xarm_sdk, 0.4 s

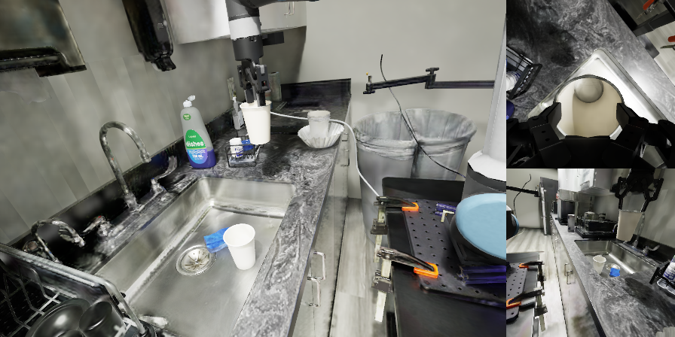R 536 -108 426, 0 1 -100, -70 71 1, 67. Camera 284 524 574, 37 -81 -46, -93 -35 -15
arm.set_servo_cartesian([536.0, -108.1, 426.3, 179.7, 0.2, -135.4])
arm.set_gripper_position(670)

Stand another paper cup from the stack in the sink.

arm.set_servo_cartesian([571.3, -90.3, 276.6, 179.6, 0.1, -135.4])
arm.set_gripper_position(672)
